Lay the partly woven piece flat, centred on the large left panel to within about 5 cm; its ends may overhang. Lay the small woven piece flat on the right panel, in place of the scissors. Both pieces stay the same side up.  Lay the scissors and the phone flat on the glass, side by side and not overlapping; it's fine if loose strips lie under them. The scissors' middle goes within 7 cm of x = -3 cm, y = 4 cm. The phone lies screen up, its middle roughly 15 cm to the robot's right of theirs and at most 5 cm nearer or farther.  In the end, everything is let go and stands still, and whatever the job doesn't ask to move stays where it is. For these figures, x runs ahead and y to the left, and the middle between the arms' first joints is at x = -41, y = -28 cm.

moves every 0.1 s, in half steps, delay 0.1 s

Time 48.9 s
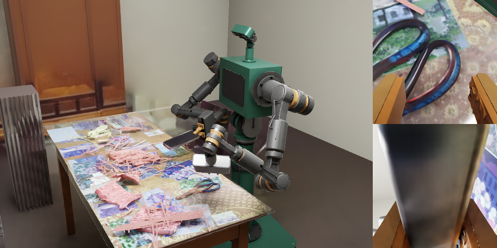C520 R513683704445520419512598515017e490680806 L531684608511569571599500484027e587673570

R511506353507474496490e487468429
R508498350506476492490e492464423
R507484356504478486490e494462425
R507474377503480482490e498464436
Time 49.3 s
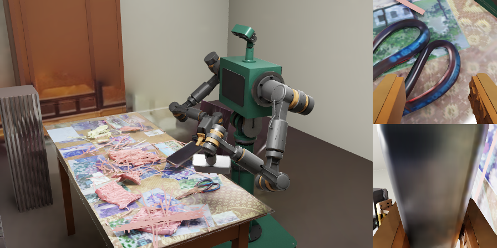C520 R516685673463527411514596524017e487674792 L531684608511569571599500484027e587673570

R508470406499484484490e498472451
R503478447499492490490e500482471
R502488479e500492487
R499498496
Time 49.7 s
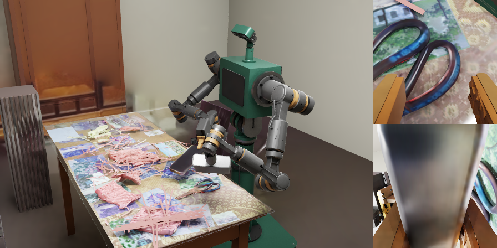C520 R517680657474531408521594526017e487669783 L531684608511569571599500484027e587673570

hold
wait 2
R500508500
R500516500
R501520502
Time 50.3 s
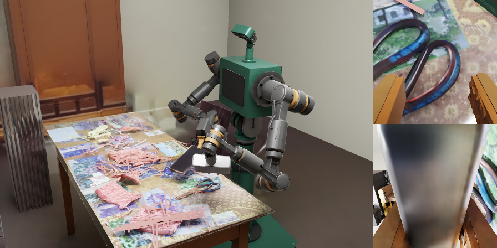C520 R517680656475530408520595525017e487669782 L531684608511569571599500484027e587673570

R500516500
R500516500
R500514500e511516509
R500512500e511516509
